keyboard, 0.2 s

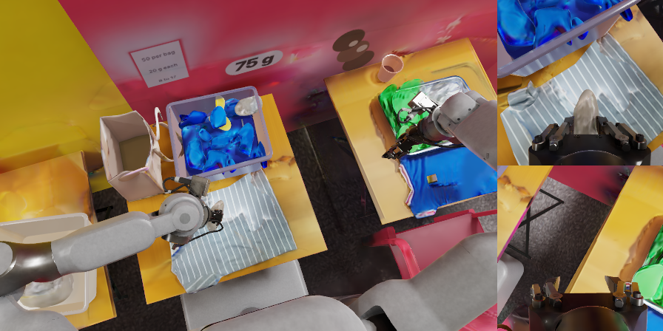R 423 1023 381, -18 98 8, 69 7 72, 69. L -98 1065 194, 16 97 19, 96 -11 -27, 30. Camera 1256, 0 95 31, 100 0 0

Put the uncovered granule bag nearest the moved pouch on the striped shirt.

R> a53 r4 w15 k1 q8 j1 L> a1 f47 s21 x30
